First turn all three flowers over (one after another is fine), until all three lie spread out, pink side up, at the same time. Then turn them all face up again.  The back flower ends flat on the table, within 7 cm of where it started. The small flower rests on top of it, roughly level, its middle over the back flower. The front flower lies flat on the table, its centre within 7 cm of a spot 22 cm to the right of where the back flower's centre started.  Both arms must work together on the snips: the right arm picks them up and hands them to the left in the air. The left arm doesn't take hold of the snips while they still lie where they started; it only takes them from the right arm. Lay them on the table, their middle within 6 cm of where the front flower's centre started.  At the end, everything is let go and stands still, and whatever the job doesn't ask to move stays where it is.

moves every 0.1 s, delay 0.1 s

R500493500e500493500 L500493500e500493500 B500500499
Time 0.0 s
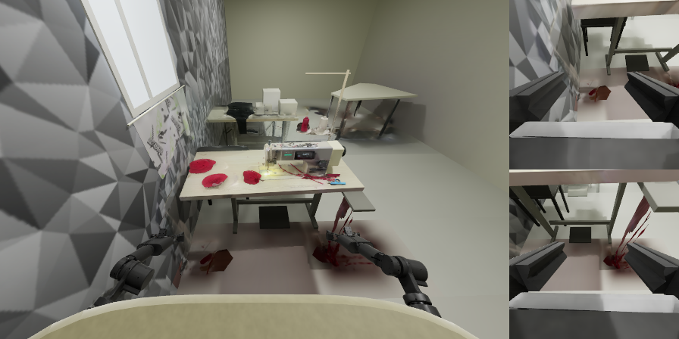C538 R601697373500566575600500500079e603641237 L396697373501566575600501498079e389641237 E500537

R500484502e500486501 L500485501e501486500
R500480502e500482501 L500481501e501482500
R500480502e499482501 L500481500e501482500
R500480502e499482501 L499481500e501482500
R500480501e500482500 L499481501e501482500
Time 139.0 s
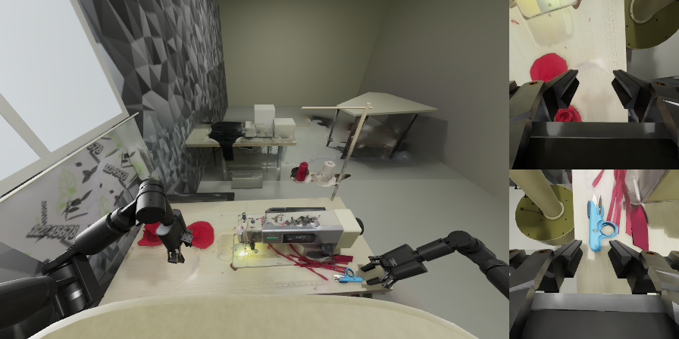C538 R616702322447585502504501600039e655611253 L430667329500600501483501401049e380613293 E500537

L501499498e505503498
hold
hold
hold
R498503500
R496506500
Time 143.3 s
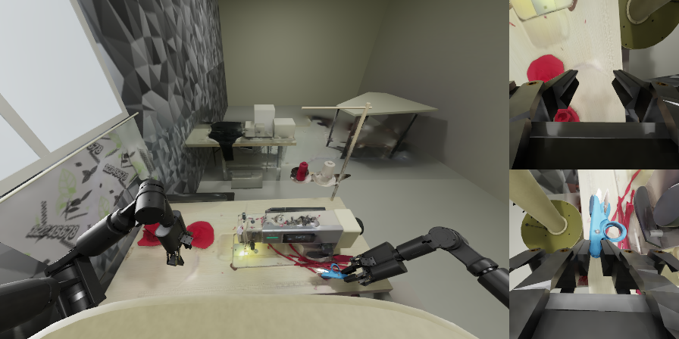C538 R585688317447585503507501600014e654613249 L431667327500600500483500402050e382614293 E500537

R438490500
R437494501
R434496501
R433496502500500500490
R433496502
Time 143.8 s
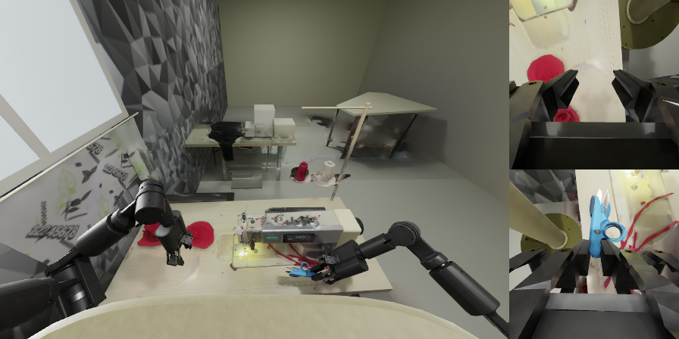C538 R552685317448585504509501600014e638624258 L431667327500600500483500402050e382614293 E500537

R435496502
R435497502 L505501499
R433496502 L510503498
R433496501501500500490 L521507495
R433496501 L529509493
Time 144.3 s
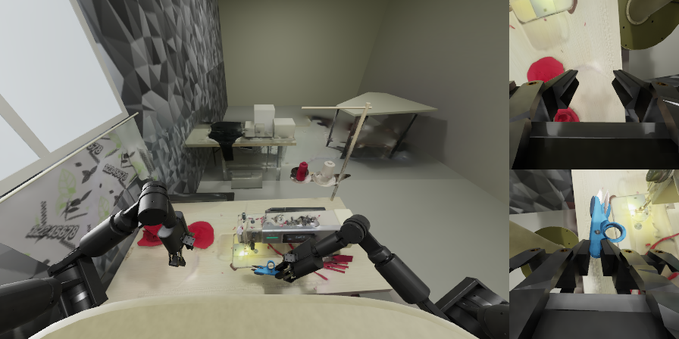C538 R517683318448585504509501600014e610630268 L434668326500600500483500401050e384615293 E500537

R433496501 L533510493e532510496
R434496501500501501490 L533510494500501501500e534510494
R438495501 L525508494
R444495500 L515504497
R460497500 L507501499
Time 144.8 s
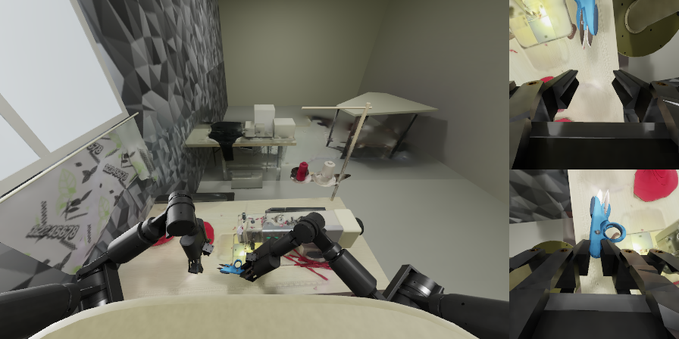C538 R484682319448585505510501599014e584629273 L449672323499600500481499402050e398619291 E500537

R474497500e483490508 Le508506494
R488499501e494493507 Le506506494
R497499501
hold
hold
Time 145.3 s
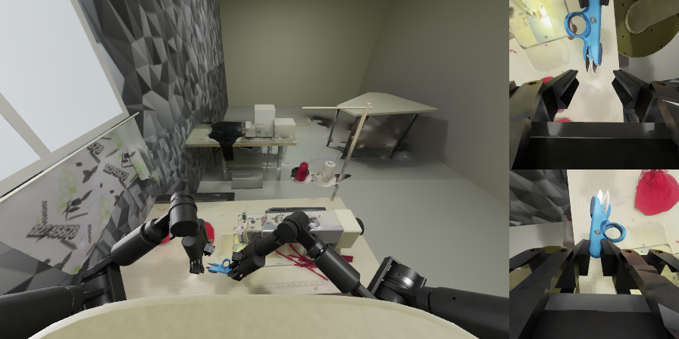C538 R475682319447585505510501599014e576625275 L450673323499600500482500402050e400620290 E500537

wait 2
R500500500500500500506 L504504500499500495500
L509508500499500490500
L514513499498499487500
L516518499497499486500
L511519499498499491500
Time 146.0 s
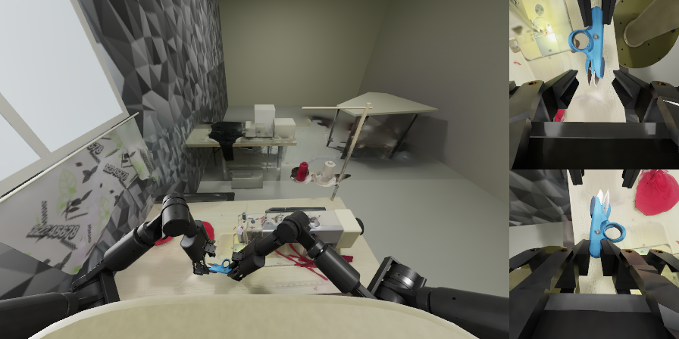C538 R475682319447585505510501599014e576625275 L455677323515599498482500402050e396623286 E500537

Re505497506 L506517499499499496500
Re505496507 L504514499
L502512499
L501507500500500500495
L500502500500500500495
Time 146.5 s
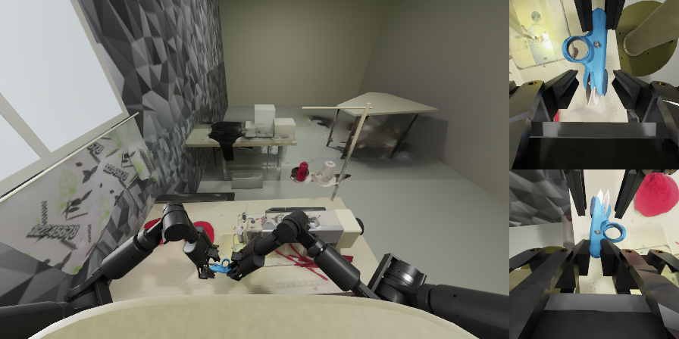C538 R474681319447585505510501599014e577625277 L458684323521598496483500401049e394627282 E500537

L500500500500500500495
L500499500500500500492
L500499500500500500492
L500500500500500500492
L500500500500500500492
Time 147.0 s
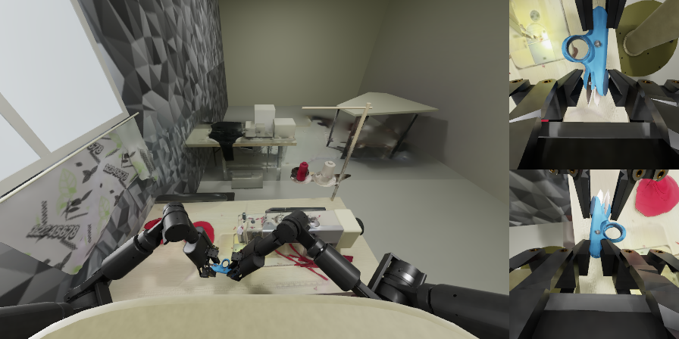C538 R474681319447585505510501600014e577625277 L458685323521598496483500401035e394627281 E500537

L500499500500500500495
L500500500500500500492
L500500500500500500492
L500500500500500500495
L500499500500500500492
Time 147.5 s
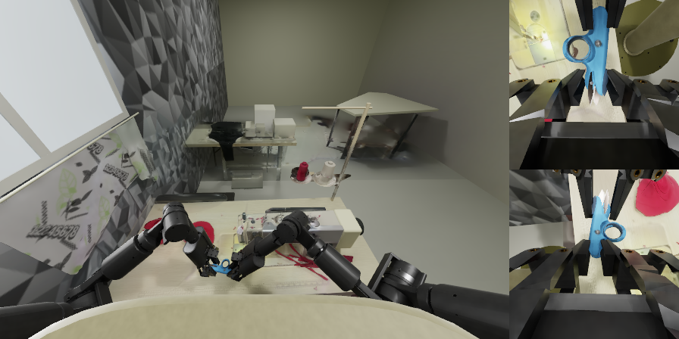C538 R474681319447585505510500600015e577625277 L458685323521598496482500402030e394627281 E500537

L500499500500500500495
L500500500500500500495
L500500500500500500506
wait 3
R500500500500500500508
hold
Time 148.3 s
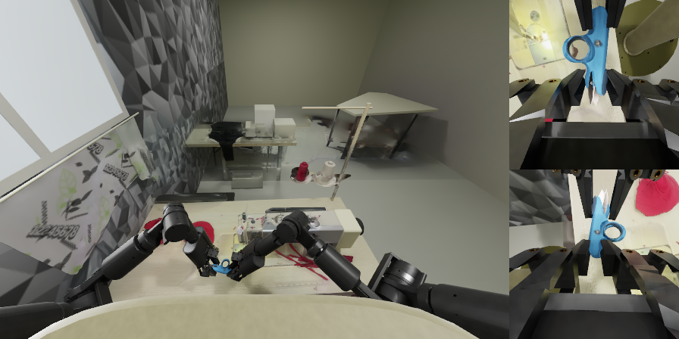C538 R474681319447585505510501600015e577625277 L458685323521598496482500402029e394627281 E500537

hold
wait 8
R501499500500500500514
hold
R500500500500500500496 L500500500500500500505
R500500500500500500490
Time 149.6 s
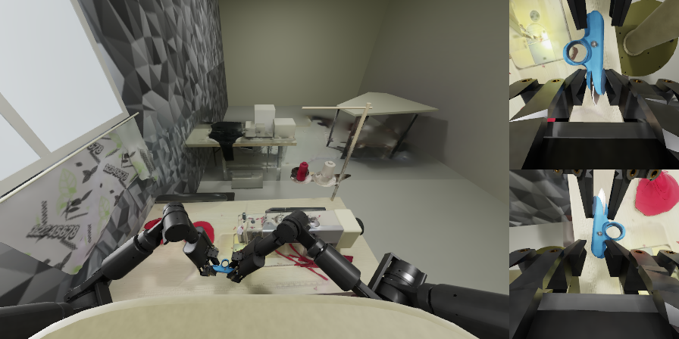C538 R474681319447585505510501599026e577625277 L458685323521598496483500402025e394627281 E500537

R500500500500500500491 L500500500500500500505
hold
hold
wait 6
R500499500500500500505
R500499500500500500505
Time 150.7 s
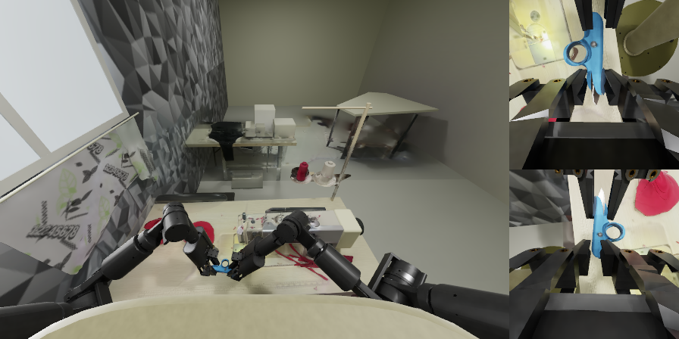C538 R474681319447585505510501599014e577625277 L458685323521598496483500402024e394627281 E500537

hold
hold
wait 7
R500500500500500500506
R500500500500500500506
R500500500500500500505
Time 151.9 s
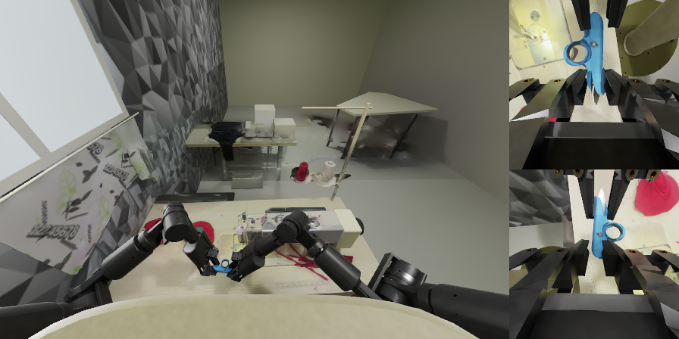C538 R474681319447585505510501599020e577625277 L458685323521598496483500402024e394627281 E500537

hold
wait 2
R500500500500500500507
R500499500500500500507
R500500500500500499505
hold
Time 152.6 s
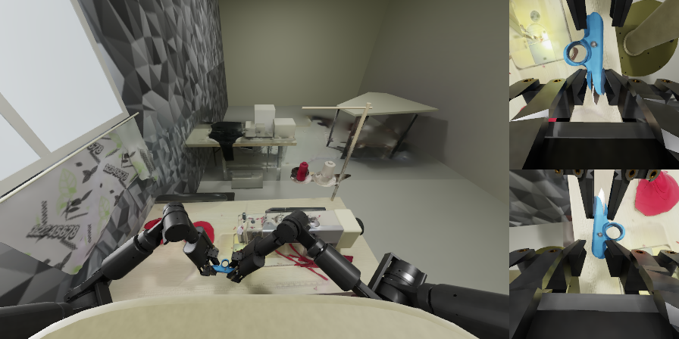C538 R474681319447585505510501599028e577625277 L458685323521598496483500402024e394627281 E500537

hold
hold
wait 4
R505498500500500500518
R508497501500500500518
R521496498500500500512 L493499501
